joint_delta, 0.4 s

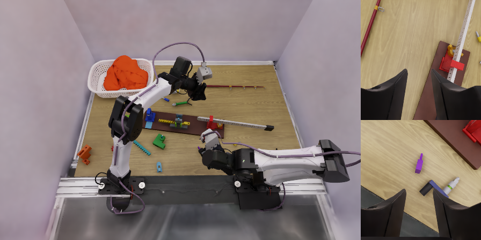R joints 82 60 34 -31 37 34, 115 -84 96, 65 36 -67, 55 -83 10, 43. L joints -33 119 100 -22 40 23, 395 -74 164, 12 -85 -50, -98 -20 10, 39. Camera -183 49 938, 49 -1 -87, -1 -100 1

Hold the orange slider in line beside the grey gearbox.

R451478567355386504501 L539497561364427515501
